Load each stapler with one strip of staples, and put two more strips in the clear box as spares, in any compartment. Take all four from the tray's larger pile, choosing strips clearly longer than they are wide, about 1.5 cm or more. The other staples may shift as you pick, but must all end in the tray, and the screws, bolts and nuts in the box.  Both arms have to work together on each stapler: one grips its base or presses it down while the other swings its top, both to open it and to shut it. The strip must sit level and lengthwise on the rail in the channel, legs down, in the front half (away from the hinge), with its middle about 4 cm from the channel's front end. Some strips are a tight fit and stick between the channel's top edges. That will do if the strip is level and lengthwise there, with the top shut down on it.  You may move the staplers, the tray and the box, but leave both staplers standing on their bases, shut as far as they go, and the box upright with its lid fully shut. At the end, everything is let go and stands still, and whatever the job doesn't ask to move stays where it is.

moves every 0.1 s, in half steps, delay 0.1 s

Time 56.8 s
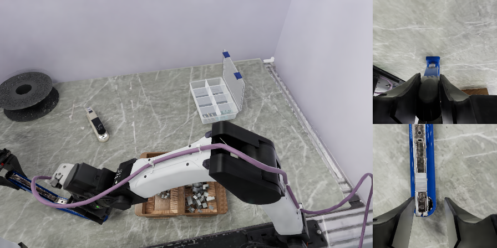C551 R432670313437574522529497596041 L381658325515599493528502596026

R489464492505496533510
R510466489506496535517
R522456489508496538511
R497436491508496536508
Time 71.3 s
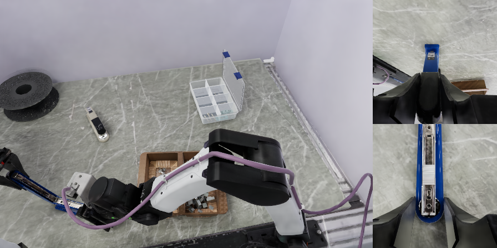C551 R432674311421557522526499596038 L385654323520598493524502597027

L485520504501502508500
L487520504501502508500
L489518504501502506500
L491516503
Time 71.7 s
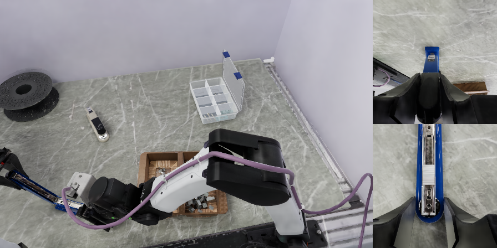C551 R432674311421557522526499596038 L384655323518598493525502597027

L498512500
L502508498
L507504497
L511502496497498495500
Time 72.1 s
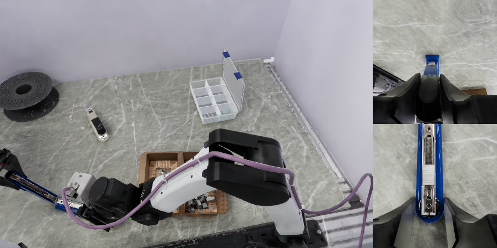C551 R432674311421557523527499596038 L382657324513599494526502597027

L511500494497498495500
L513498494497498493500
L513498494497498493500
L513496494497498493500
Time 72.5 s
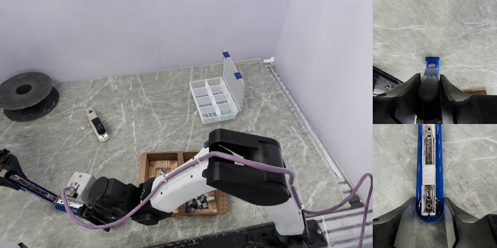C551 R432674311421557523527499596038 L381657324513599494526502597027

L511496496497498493500
L511498496497498493500
L526486490497498493504
L541474486497498493500
L568460481497498493500
L594446473497498493500
L619448465497498491500
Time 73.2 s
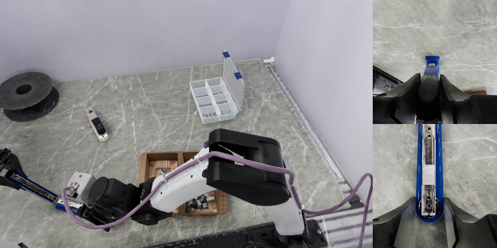C551 R432674311421557523527499596038 L383656324511599495526502596027

L631458456496496489500
L626484458494494489500
L614504462493492491500
L596524469497492495500
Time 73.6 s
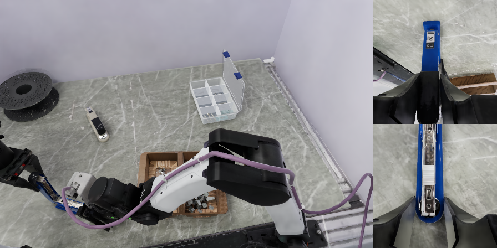C551 R432674311421558523527499596038 L402651319515599494529502596027

L580536479500490502500
L563548488505492507500
L554556495509492508500
L536552500511494506500
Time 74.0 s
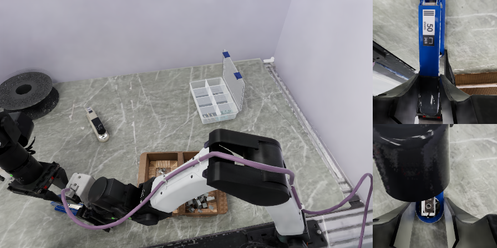C551 R432674311421558521525498597038 L417659314517598488527507596027

L523544506511496506500
L513532510512498504500
L510528512512502504500
L510528512512502502500
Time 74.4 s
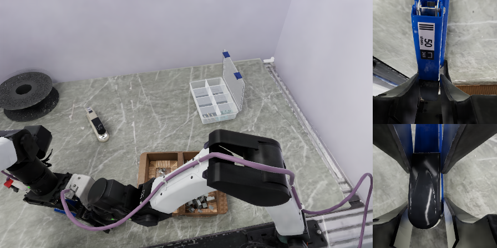C551 R432674310421558521525499597038 L421667312516598489524507597027

L511536510510502504500
L509530508508502503500
L507520509508502503500
L505514509506502503500
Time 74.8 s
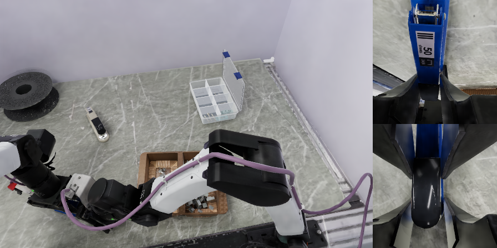C551 R432674310421558521526499597038 L422670312516598491524505597027

L505512509506502503500
L503508509506502503521
L503504509506502503521
R502500502500500500515 L494482513506502503521
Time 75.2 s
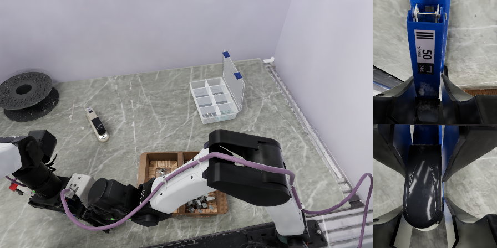C551 R432674310421558521526499597038 L423671311516598490525506597038

R500500502500500500515 L479458527510500504506
R512482498500500500519 L467428531511500506510
R525466496500500500507 L456404535513502506507
R540438492500500500507 L458400556515510510510
